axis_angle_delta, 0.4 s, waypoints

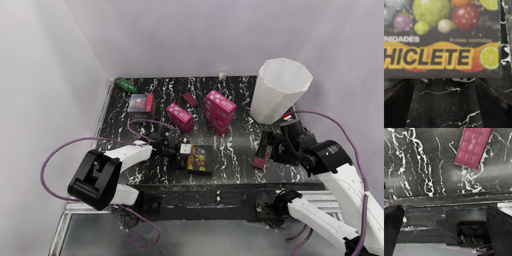R 169 -229 198, 50 9 -86, -12 -98 -17, 92. L 195 104 47, -5 -81 -58, -100 5 2, 70. Camera -103 45 850, 51 4 -86, 3 -100 -2

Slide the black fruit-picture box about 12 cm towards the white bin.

left position: 1.1 -4.9 -0.2; rotation: 0.27 -0.16 0.95 2.9; gripper: 7.0
